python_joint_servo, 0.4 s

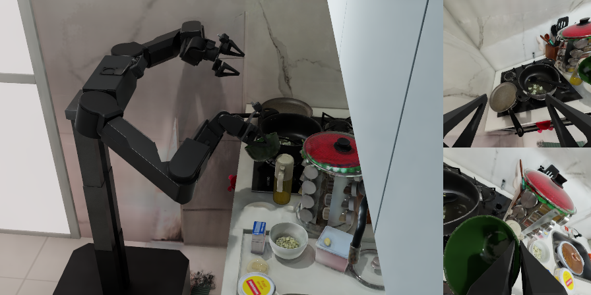R joints -72 32 81 -109 -28 -50 75, 543 -116 246, 87 -1 -49, 22 -88 41, 9. L joints 87 -56 -80 139 34 62 -81, 423 221 374, 94 0 -35, -12 -94 -31, 99. Camera 538 -1553 1206, -8 82 -56, 99 10 0
right.servo_j([-1.265, 0.552, 1.411, -1.906, -0.497, -0.868, 1.307])
right.gripper.move(0.009)
left.servo_j([1.522, -0.972, -1.391, 2.418, 0.588, 1.078, -1.416])
left.gripper.move(0.099)

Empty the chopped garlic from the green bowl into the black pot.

right.servo_j([-1.163, 0.668, 1.314, -1.964, -0.682, -0.909, 1.231])
right.gripper.move(0.000)
left.servo_j([1.522, -0.968, -1.398, 2.424, 0.574, 1.086, -1.426])
